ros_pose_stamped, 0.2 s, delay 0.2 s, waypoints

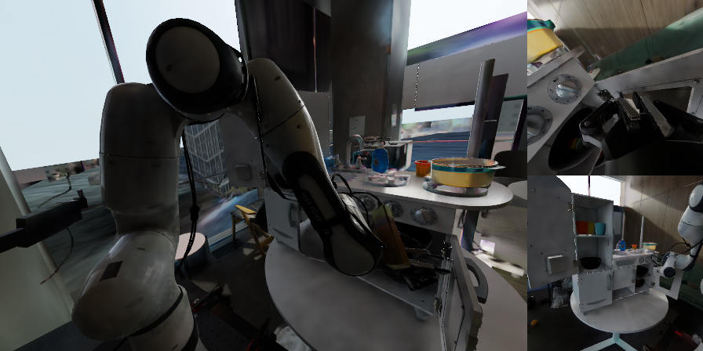R 454 -459 317, 50 -83 -24, -79 -33 -52, 28. Camera -75 -370 681, 75 61 -24, 60 -79 -11
pose: {position: {x: 0.4543, y: -0.4585, z: 0.3171}, orientation: {x: 0.551, y: -0.564, z: 0.599, w: 0.140}}
gripper: {position: 0.0275}

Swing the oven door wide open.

pose: {position: {x: 0.5181, y: -0.4350, z: 0.3021}, orientation: {x: 0.627, y: -0.482, z: 0.593, w: 0.154}}
gripper: {position: 0.0283}
